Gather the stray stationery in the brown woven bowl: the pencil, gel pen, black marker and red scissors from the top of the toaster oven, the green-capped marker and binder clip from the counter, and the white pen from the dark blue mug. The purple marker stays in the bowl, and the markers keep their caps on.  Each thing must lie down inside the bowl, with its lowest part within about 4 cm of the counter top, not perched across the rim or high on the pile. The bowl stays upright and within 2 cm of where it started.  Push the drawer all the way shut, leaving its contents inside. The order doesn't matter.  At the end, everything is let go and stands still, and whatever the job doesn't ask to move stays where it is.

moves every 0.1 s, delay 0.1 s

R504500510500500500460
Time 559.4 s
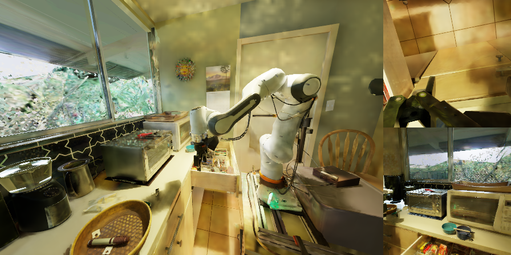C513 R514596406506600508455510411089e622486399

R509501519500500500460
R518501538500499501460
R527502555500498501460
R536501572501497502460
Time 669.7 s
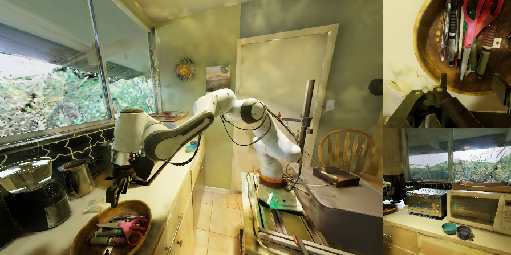C513 R429589344471596500503501400065e557513391

R519495499500500495519
R517499502500500495510
R516500502499500496500
R515499502499500496500
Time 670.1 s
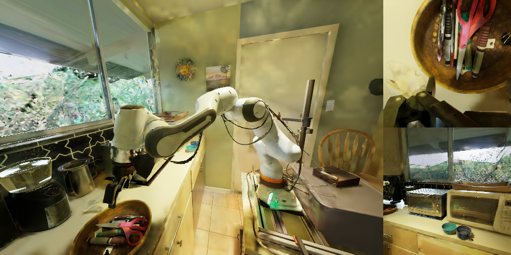C513 R430587342471596500503501400089e559512390

R514499502499500496500
R514499501499500496500
R511498501
R507498501
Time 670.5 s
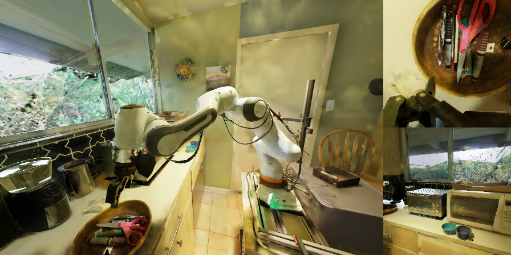C513 R433587342474597500502501400089e559511391

R503499501
hold
hold
R498502499
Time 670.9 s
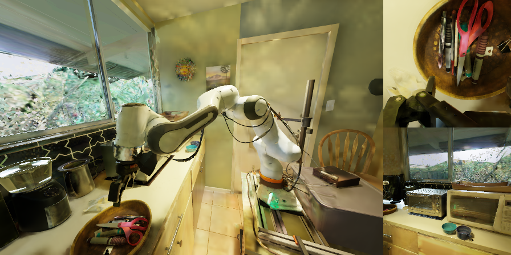C513 R434586343475597500502500400089e560510391

R498501499
R498501499
R498501499
R498500499
R498500499
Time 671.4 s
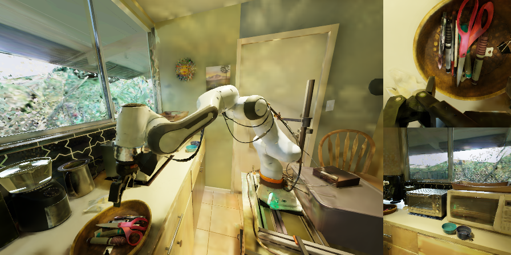C513 R434586343475597500502500400089e560510391

R498500499
R498500499
R498500499
R498500499
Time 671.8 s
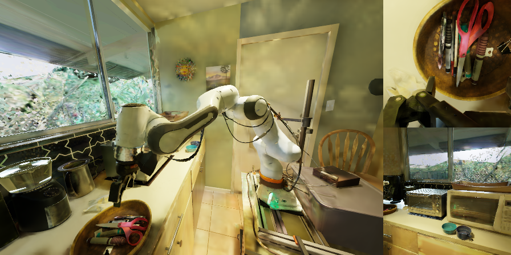C513 R434586343475597500503500400089e560510391

R498500499
R498500499
R498500499
R498500499
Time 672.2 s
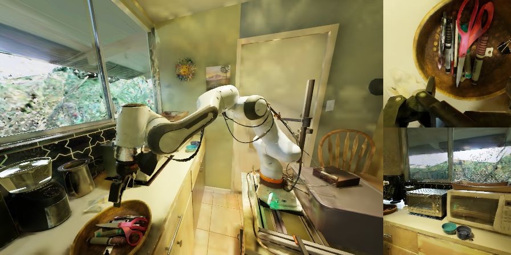C513 R434586343475597500503500400089e560510391

R498500499
R498500499
R498500499
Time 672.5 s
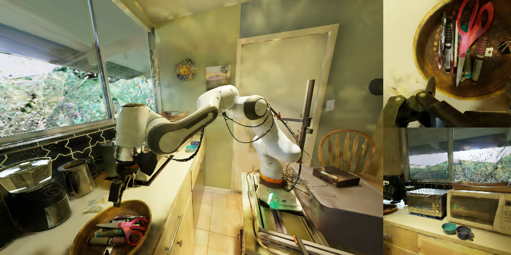C513 R434586343475597500503500400089e560510391

done
